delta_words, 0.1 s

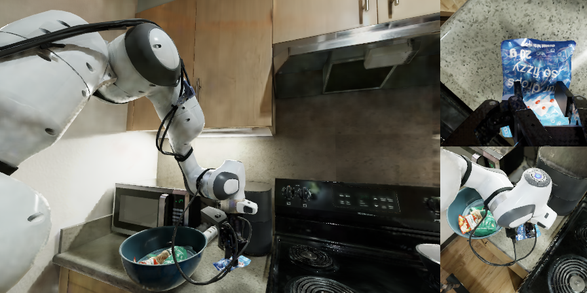R 51 349 652, 0 100 0, -50 0 86, 42. Camera 428, 0 -7 100, 100 -3 0

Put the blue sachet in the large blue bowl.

R right 1 up 44 near 3 tipaway 0 close 41
